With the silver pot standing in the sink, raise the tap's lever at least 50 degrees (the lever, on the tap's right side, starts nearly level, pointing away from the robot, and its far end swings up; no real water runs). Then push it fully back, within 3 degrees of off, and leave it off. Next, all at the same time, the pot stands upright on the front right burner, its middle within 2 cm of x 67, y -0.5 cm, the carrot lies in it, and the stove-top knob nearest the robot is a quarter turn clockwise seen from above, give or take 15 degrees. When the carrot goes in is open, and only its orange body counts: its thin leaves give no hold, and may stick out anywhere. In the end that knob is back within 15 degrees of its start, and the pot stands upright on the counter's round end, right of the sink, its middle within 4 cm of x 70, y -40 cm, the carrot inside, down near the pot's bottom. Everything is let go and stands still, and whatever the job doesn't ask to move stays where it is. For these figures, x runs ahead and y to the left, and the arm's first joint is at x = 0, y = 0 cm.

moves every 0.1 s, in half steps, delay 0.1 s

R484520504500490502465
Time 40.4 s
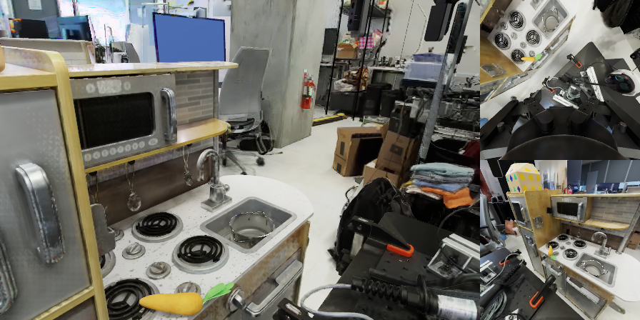C521 R543499341500600499599500512085

R468542506502478502465
R438580513504458504465
R412616519504442506490
R388646524506426508476
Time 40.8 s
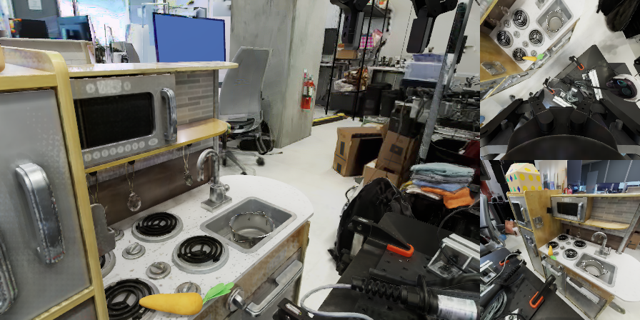C521 R538504343499600500597501523060

R374666526506416508490
R364678526506410508500
R360686524506406508500
R358688524506404508500
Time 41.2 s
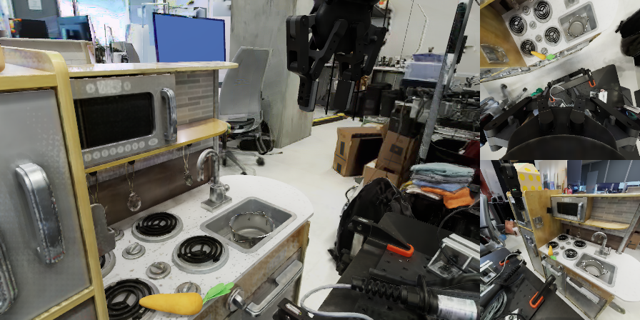C521 R522524347495600502583503555049

R358690522508404510500
R358692522508404510500
R358692522508404510500
R360692524508404510500
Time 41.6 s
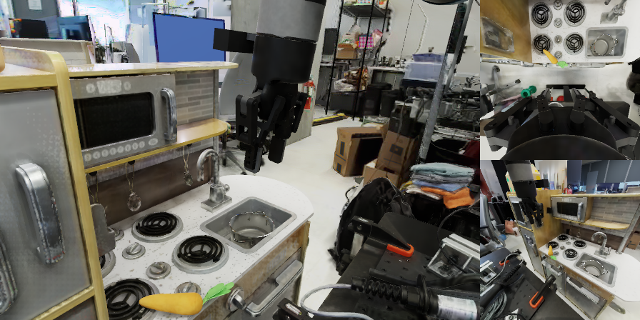C521 R505546351490599503555503583049

R360692524506402508500
R360694524506406508500
R362696524506408508500
R378696520506426508500
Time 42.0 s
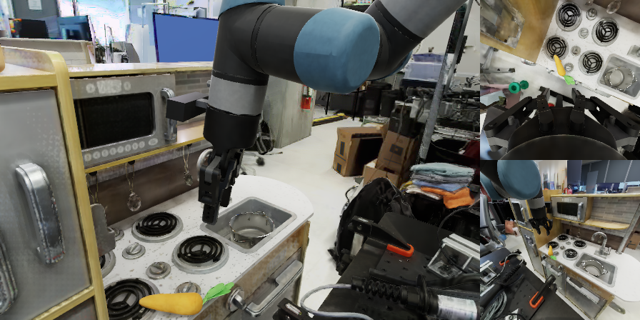C521 R488568354485599501518502598049

R396694516504442506500
R420678509502462504500
R440662505502476502500
R462618501500488500500
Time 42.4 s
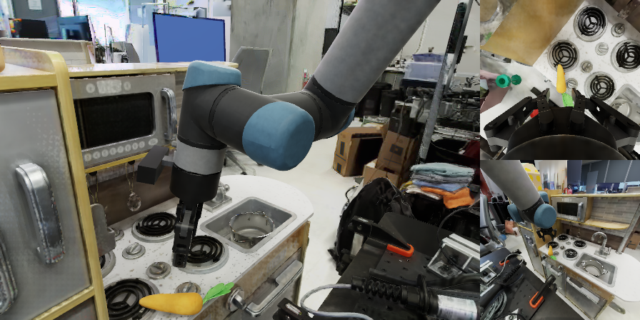C521 R475592357483598499495500600049

R478578498500494500500
R490546498
R496524498
R500512498
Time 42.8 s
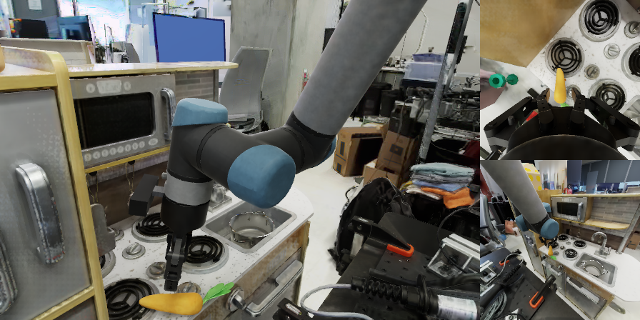C521 R473599357483598499493500600049

R500508496
R500504496
R500502496
hold
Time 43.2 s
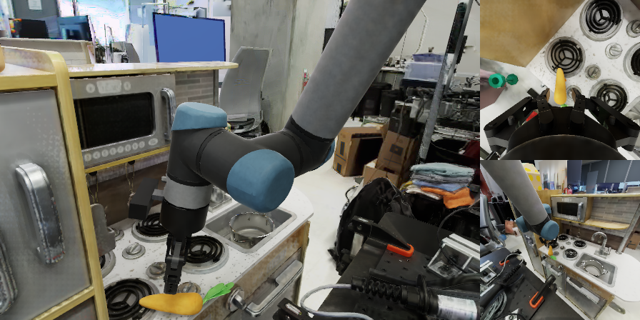C521 R473600356483598499493500600049

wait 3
R498526500
R494554500
R492576500
R490590502
R490582502
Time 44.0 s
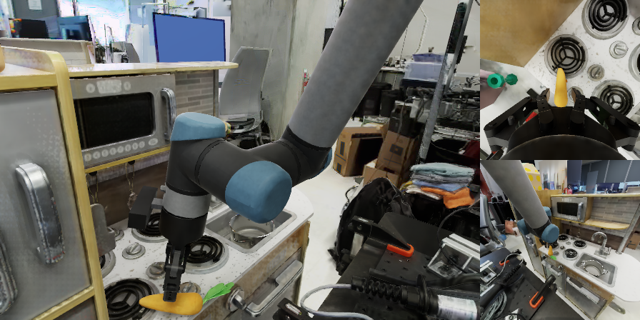C521 R472606356483598499493500600049

R492570502
R492548500500500500460
R494530500500500500460
R496516500500500500460
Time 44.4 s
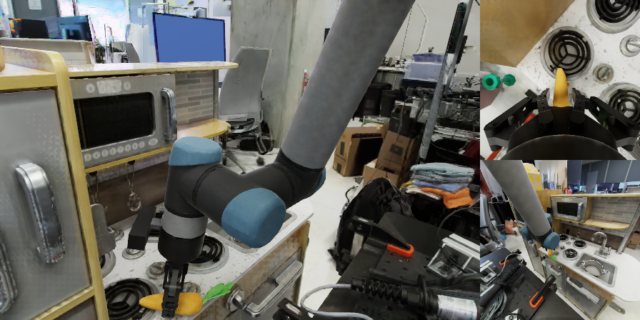C521 R471614356483599498493500600049

R496508500
R498504502500500500462
R498502502500500500476
R500500500500500500476
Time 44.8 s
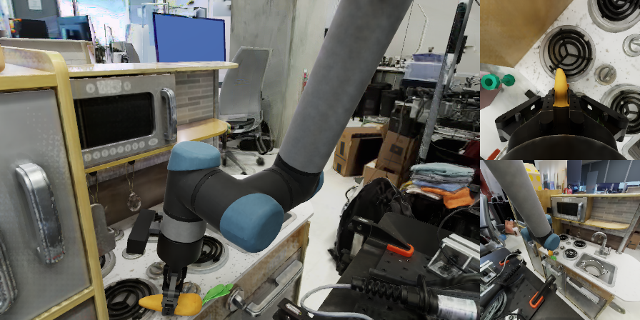C521 R471615356483598498493500600023

R500500500500500500476
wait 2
R504466502
R506436506
R527416544502500494490
R547406583502500488490
R574424631502502480490
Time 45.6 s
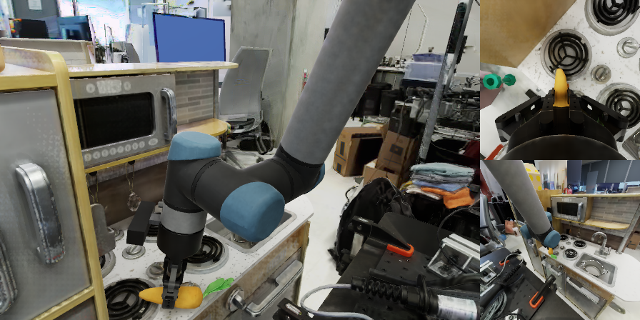C521 R472608359484599499493500600023

R593444669502502474490
R605464694502502470490
R613476708503502466490
R617482714503502466490
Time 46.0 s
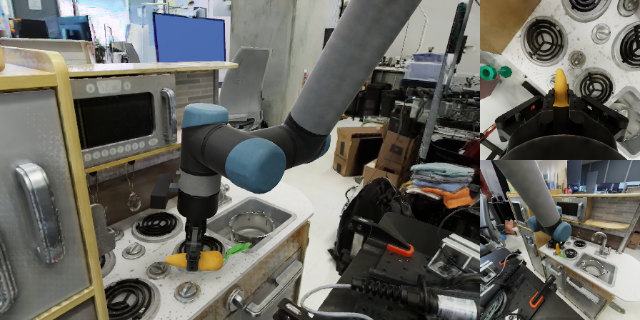C521 R483603379495600499493500600023

R619486716503502464490
R621490716501502464490
R621492716501502464490
R615510706502502468490
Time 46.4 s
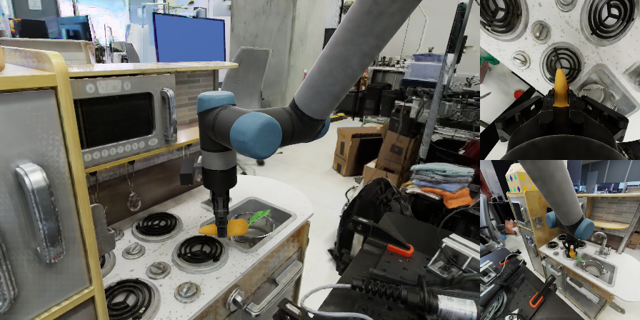C521 R496601404510600501494500600023

R609528696502502474490
R590552667500502482490
R574568639500502488490
R551558595500502494490
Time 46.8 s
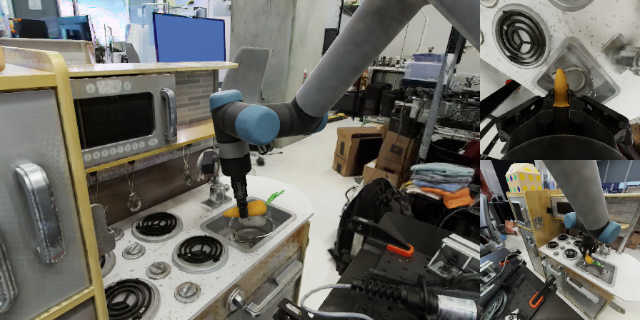C521 R508605427520598501495500600023

R533542560
R521524534
R512512518
R508504510
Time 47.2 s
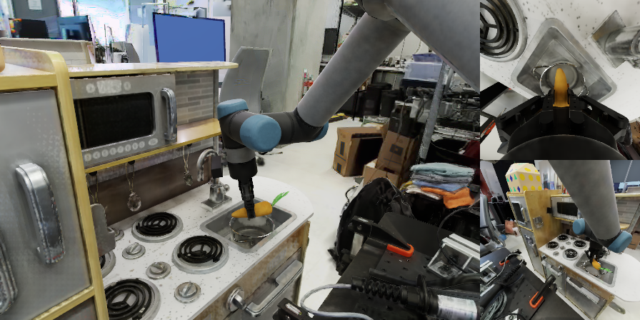C521 R512611434521598501496500600023

R504500504
R502498502
hold
hold
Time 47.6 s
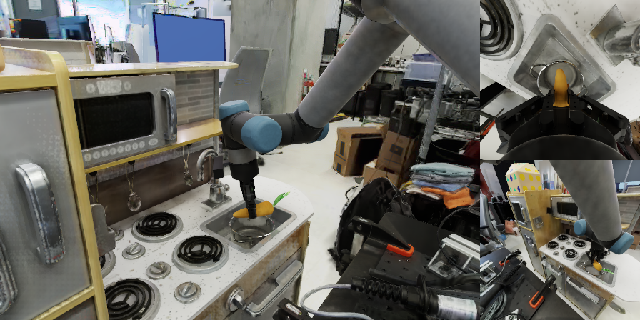C521 R512611434521598501496500600023

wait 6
R498524498
R498550500
R498578500
R500600502
R500596502
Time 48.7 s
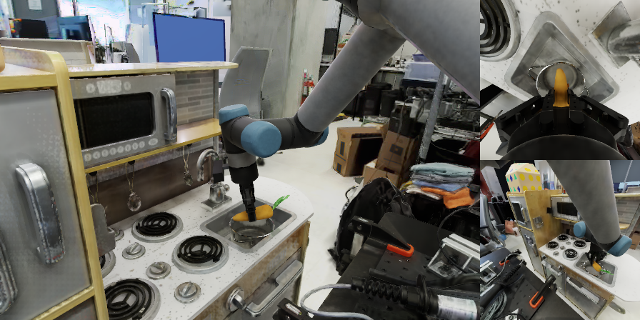C521 R512616434521598501496500600023

R500588500
R500564500500500500515
R500546500500500500515
R500530500500500500515
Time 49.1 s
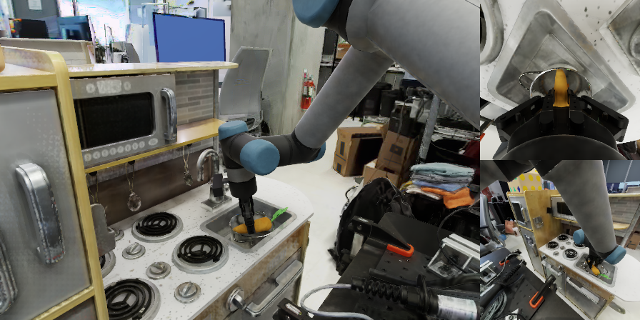C521 R512625434521598501496500600023

R500518500500500500515
R500512500500500498512
R500510500
R500508500
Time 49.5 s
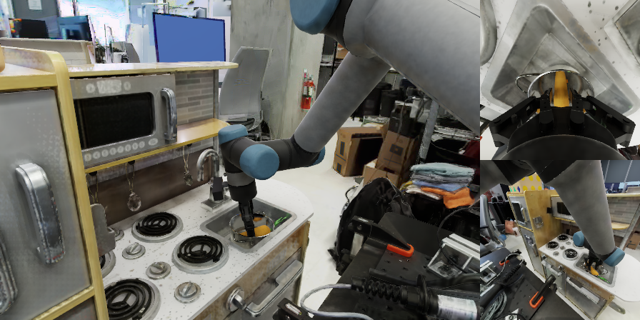C521 R512627434521598501496499600038

R500506500
hold
hold
hold
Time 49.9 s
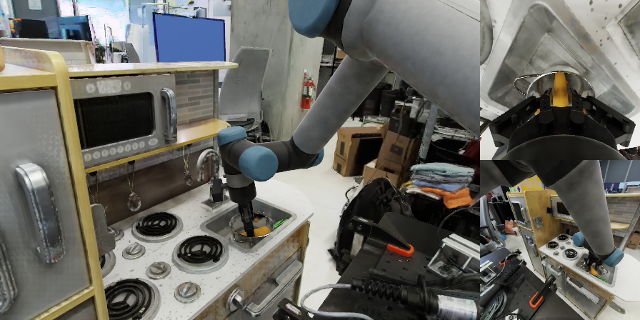C521 R512628435522598501496500600038

hold
R500468500498500510500
R500438500498500520500
R498402500498500530500
R498372504499500540500
R496370518495510548500
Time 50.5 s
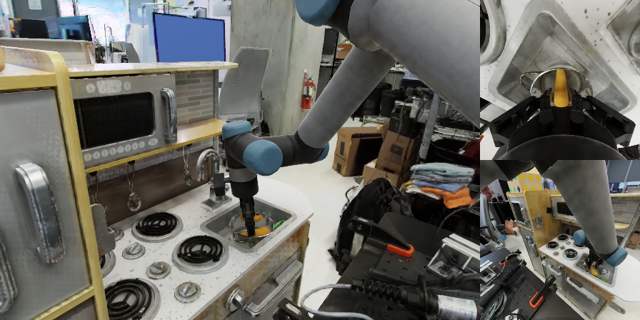C521 R512621434514599500496501600038

R496376530491520554500
R495398550483534558500
R493418564477544562500
R493436578473552564500
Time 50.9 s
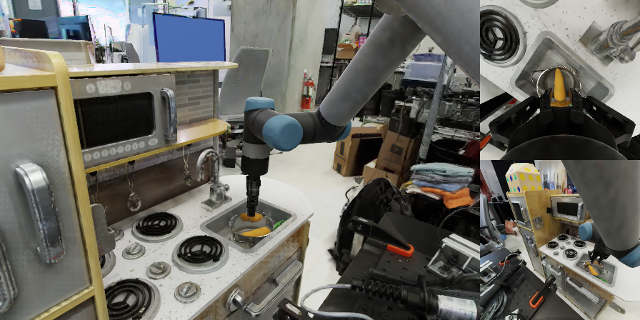C521 R511608438491599495504506600038

R493446588469558566500
R493450594467560566500
R493456596467562566500
R493460596465562567500
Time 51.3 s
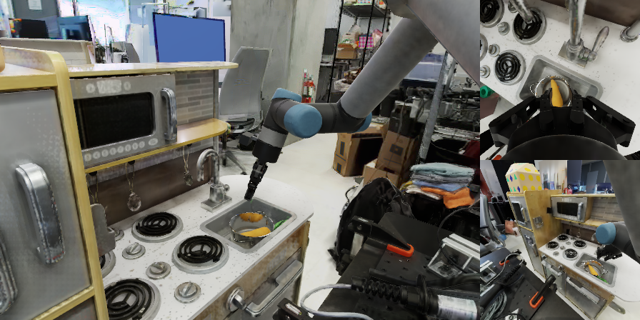C521 R509601449459590487526525593038

R491462598467562566500
R481468598469560564500
R473474600471558562500
R444488603479548556500
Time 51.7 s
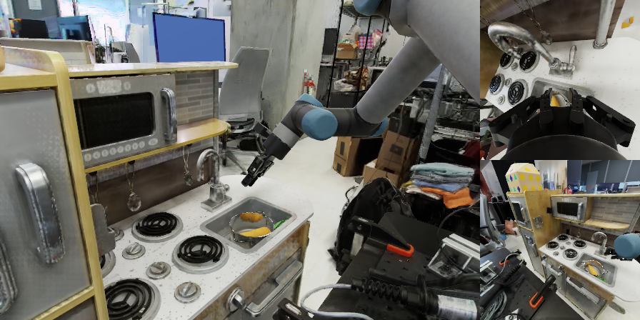C521 R507598459436576489538543582038

R418500605487542550500
R399518592495530538500
R387532576500522528500
R391544550502512518500
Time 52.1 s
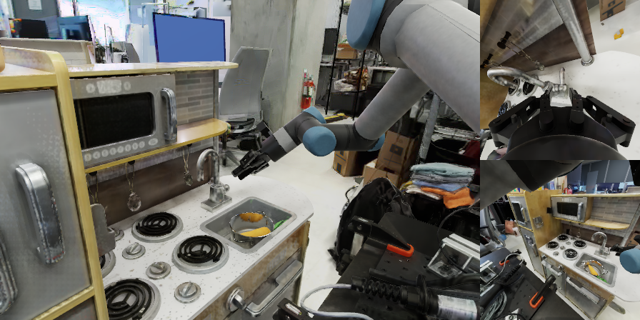C521 R498599471422562497541555573038

R398550530502508510500
R416546515502504506500
R432540507
R454528503
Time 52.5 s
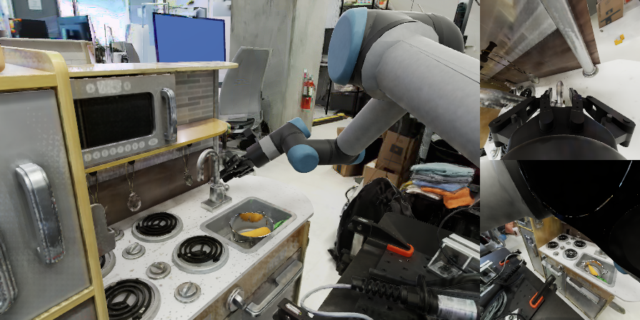C521 R486604475419559500541556572038

R472518500
R486510500
R494504500
hold
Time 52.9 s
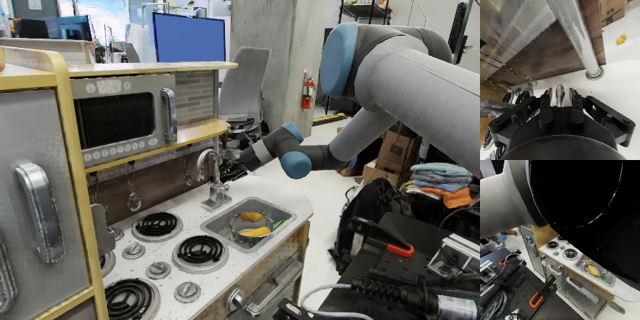C521 R483607475419559501541556572038

hold
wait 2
R500498500500498500484
R498496500502498500484
R500488498512490500484
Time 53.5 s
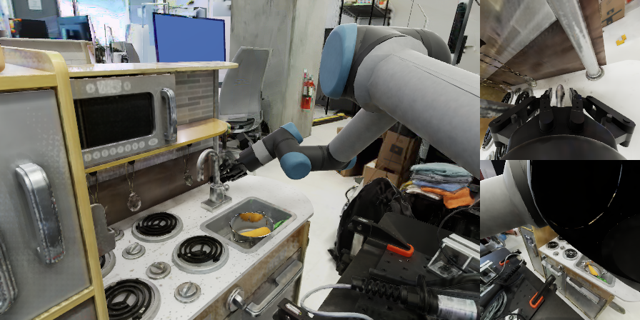C521 R483607475419559501541556572038

R502482496522484500490
R510468490536472499495
R518456486550464499500
R528450480558458499500
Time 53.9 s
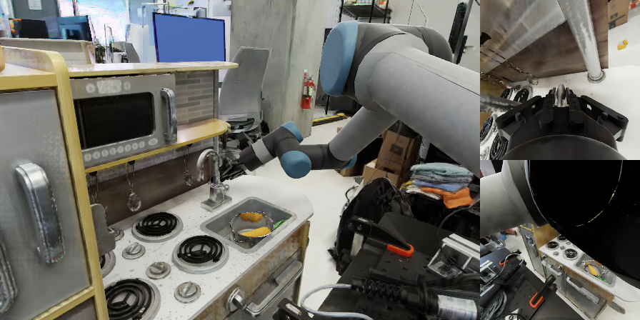C521 R483605474419559500535548580022

R536448475564454499500
R538454473560456499500
R538462475556460499500
R528472482540470499500
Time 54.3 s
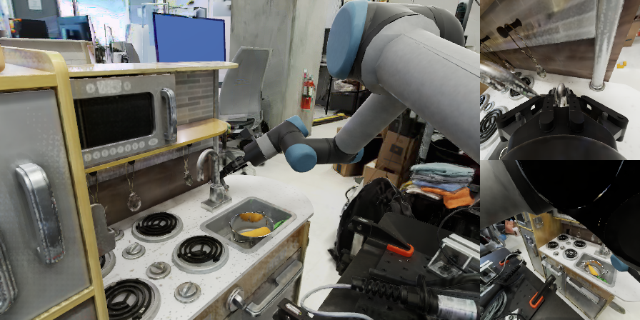C521 R487600471419559500519525595022

R520482488526480502500
R512488494514490502500
R508490496508496502500
R504492498
